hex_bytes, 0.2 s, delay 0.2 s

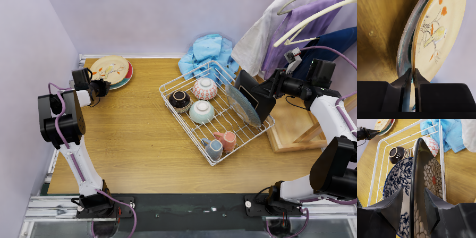R 295 637 496, -70 34 63, 70 50 51, 35. L -338 812 651, -2 63 78, -2 -78 63, 5. Camera 853, 0 87 49, 100 0 0

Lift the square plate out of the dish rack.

800800800800800800FFF800800800800800800CB4
